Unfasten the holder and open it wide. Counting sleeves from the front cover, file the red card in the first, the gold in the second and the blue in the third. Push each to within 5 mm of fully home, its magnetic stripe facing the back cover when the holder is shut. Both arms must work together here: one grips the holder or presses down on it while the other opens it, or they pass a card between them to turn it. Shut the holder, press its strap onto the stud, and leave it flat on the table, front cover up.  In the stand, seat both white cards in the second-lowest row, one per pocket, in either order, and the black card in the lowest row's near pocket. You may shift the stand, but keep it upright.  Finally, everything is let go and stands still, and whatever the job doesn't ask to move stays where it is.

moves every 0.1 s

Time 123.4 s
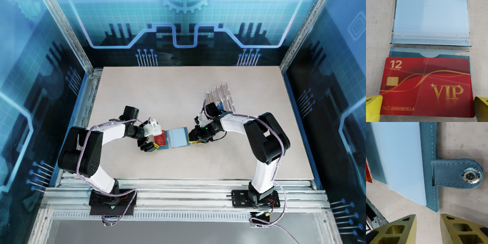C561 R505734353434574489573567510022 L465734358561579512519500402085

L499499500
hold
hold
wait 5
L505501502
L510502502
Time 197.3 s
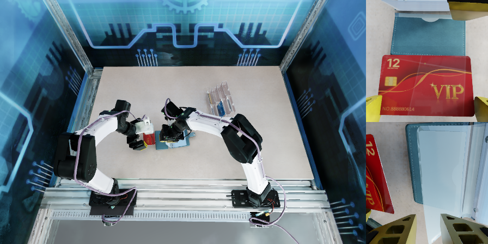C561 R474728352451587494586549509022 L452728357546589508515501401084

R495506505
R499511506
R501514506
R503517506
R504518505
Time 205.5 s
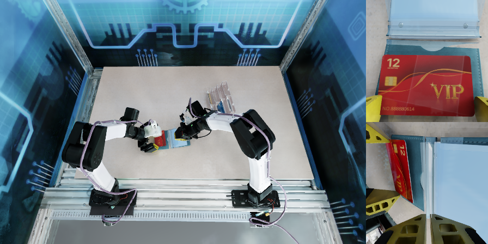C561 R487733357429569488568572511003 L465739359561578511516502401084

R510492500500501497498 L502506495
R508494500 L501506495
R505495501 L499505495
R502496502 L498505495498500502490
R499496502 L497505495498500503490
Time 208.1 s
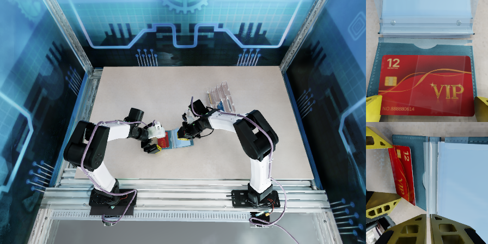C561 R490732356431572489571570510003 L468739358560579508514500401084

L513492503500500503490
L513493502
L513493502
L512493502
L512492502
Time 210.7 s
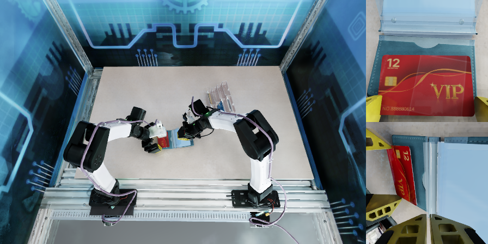C561 R491731356431571488571570508003 L469739358556582508515500401084

L511486505502502498490
L511489505502501497490
L510492505501501497490
L511494505501501497490
L511494504501501497490
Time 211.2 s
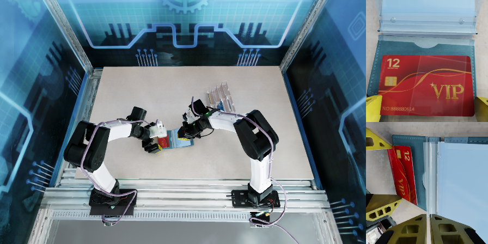C561 R491731357431572489571570509003 L469739358556583508515500401084

L510494504501501497490
L510493504502502497490
L510493504502502497490
L510493504502502497490
L510493504502502497490
L510493504502502497490
L510493504501502497490
L504486502502502497490
L497479500502502497490
L500480501502502497490
L503481503502501496490
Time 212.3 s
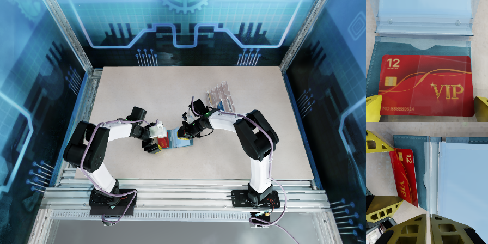C561 R490731357430571490570571508003 L469739357555583508515499401084

L508484504502501496490
R504503496 L509485506502501496490
R504504495499499497498 L512487507502501496490
R505504496499499497498 L510487507502501497490
R504504496499499497498 L508486508502500497490
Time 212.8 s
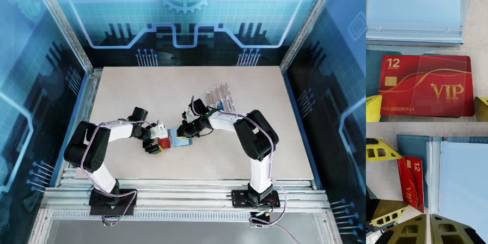C561 R489730358429570490569572509003 L470739356556583506513499401084

R504504496499499497498 L507486510502500496490
R504504496499499497498 L506486510502500497490
R504504496499499497498 L506486510502500497490
R504504497 L506486510502500496490
R503503498 L505488508502500497490
R501502499 L504491503
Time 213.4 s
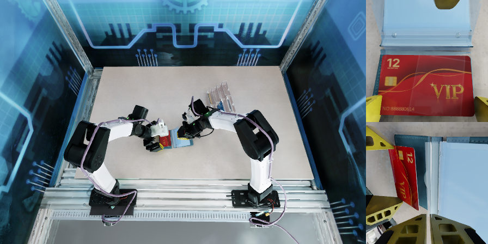C561 R490731357430571489570570510003 L471737359557582508513501401084

L502494501
L501495500
L501496501
L500497500
L500497501
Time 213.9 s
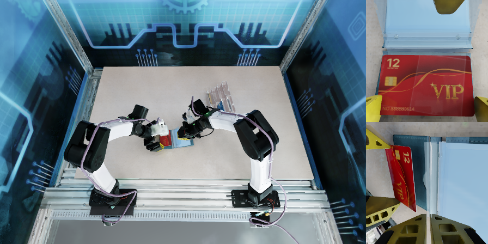C561 R490731357431571489571570510003 L472736359558581508513500401084

L500497501
L500497501
L500497501
L500497501
L500498501
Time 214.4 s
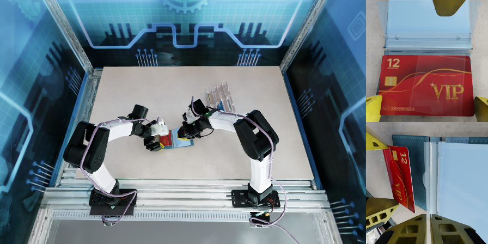C561 R490731357431572489571570509003 L472736359558581508513501401084

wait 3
L500503500
L500506500
L499510500
L499513499
L499514499
L499515498
L499517497
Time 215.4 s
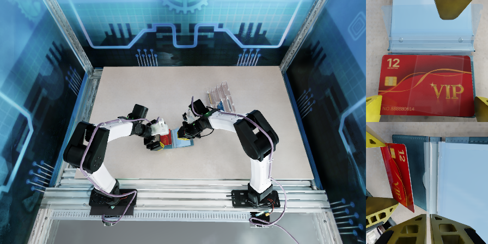C561 R490731357431572489571570509003 L472735360559580510513502401084

L498519495
L498519494
L498519493497500501490
L498518493497500501490
L497518493497499501490
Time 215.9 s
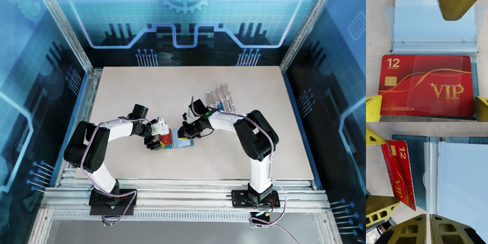C561 R490731357431572489571570509003 L472736360559580511513503401084

L497518492496500501490
L497518492496500501490
L498514493497500501490
L499507497
L499504498
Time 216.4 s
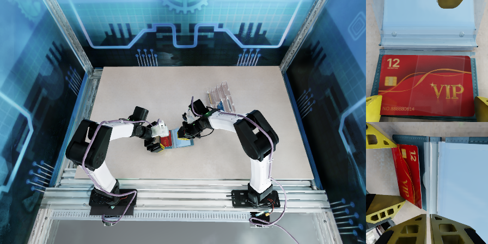C561 R491731357431572489571569510003 L472739359559580509513501401084

L498504498
L498504498
L498505498
L497507498
R500498501 L497507498
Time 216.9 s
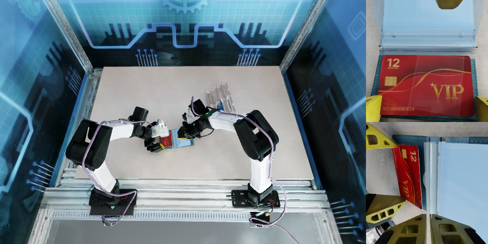C561 R491731357431572489571569510003 L472739359559580509513501401084

R501496501 L497507498
R502494501 L496507498
R502492501 L496507498
R504491501 L496507498
R505490501 L496506498
R506489501 L496506498
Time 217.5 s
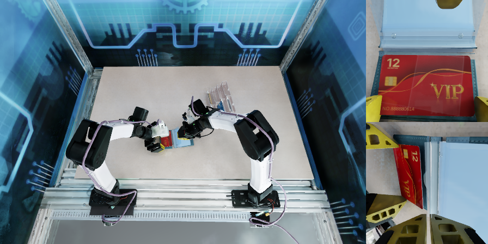C561 R491731357432572489571569510003 L472739359560580509513501401084

R507489500 L496506498
R506490500 L496506498
R506492500 L496506498
R505493500 L496506498
R505493500 L496506498
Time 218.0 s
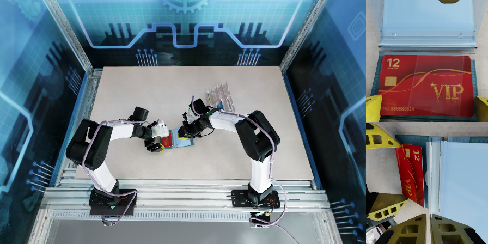C561 R491730357432572489571569510003 L472739359560580509513501401084

R505493500 L496506498
R505493500 L496506498
R504494499 L496506498
R503496499 L496506498
R501498499 L496506498
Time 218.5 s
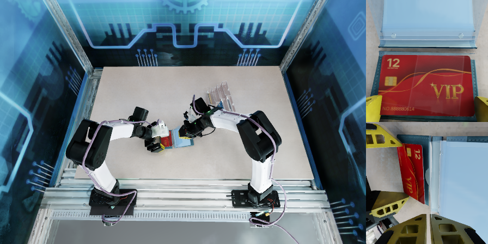C561 R492729357432572489571569510003 L472739359560580509513501401084

L496506498
L496506498
L496506498499499503490
L496506498499499503490
L496506498
L496506498
R501499499 L496506498
R503500499 L496506498
R505500500 L496506498
